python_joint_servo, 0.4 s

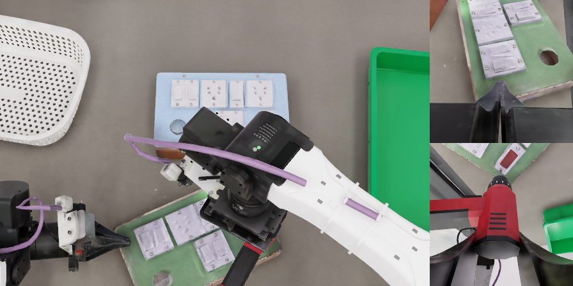R joints 51 102 102 -90 2 -9, 190 -88 193, -1 -1 -100, 87 -49 -1, 44. L joints -3 77 14 15 73 45, 200 139 62, 15 -96 -22, -99 -16 4, 0. Camera -4 0 962, 39 -1 -92, 1 -100 2
right.servo_j([0.897, 1.787, 1.779, -1.571, 0.027, -0.165])
right.gripper.move(0.044)
left.servo_j([-0.050, 1.342, 0.248, 0.267, 1.266, 0.781])
left.gripper.move(0.000)

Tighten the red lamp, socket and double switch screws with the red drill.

right.servo_j([0.803, 1.808, 1.749, -1.554, 0.016, 0.673])
right.gripper.move(0.000)
left.servo_j([-0.050, 1.362, 0.248, 0.220, 1.216, 0.795])
